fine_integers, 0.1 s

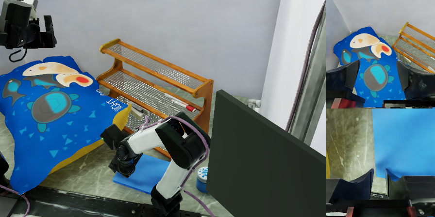R 151 -95 35, 53 21 -82, -17 -92 -35, 28. L 296 199 456, 95 10 -30, 13 -99 5, 88. Camera -710 -437 1030, 77 17 -61, 21 -98 0
15104,-9458,3464,-27154,3799,-7478,2775,29558,19914,45636,-25040,-2072,-18331,8757

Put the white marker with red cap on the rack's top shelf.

16073,-8679,5219,-25786,-251,-8159,4162,29557,19936,45656,-25032,-2082,-18337,8760
